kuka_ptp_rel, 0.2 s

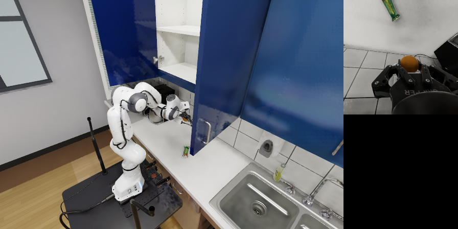R joints 15 -4 -6 -143 -5 175 2, 591 101 477, 57 8 -82, -16 99 -1, 54. Camera -245 -722 1275, 53 65 -54, 77 -63 0

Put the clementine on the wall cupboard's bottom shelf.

PTP_REL {A1 -1.31, A2 -8.12, A3 0.19, A4 -1.35, A5 -0.68, A6 -6.75, A7 0.53}
GRIP(14.5)
